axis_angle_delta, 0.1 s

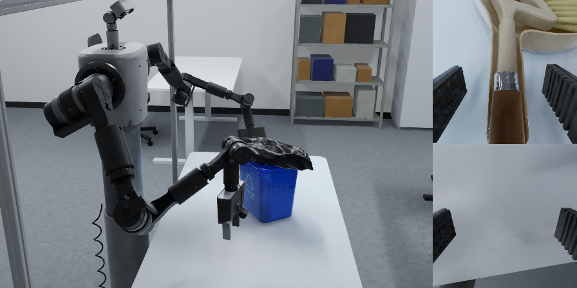R 468 -407 205, 1 0 -100, -26 -97 0, 79. L 523 608 67, 24 -60 -77, -93 -36 -1, 60. Camera 563 -1774 991, -10 93 -34, 99 10 0

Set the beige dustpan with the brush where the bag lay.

right position: -0.1 0.2 0.0; rotation: 0.39 -0.07 0.92 0.1; gripper: 8.0
left position: -0.2 0.6 5.4; rotation: 0.89 0.45 -0.01 2.3; gripper: 8.0
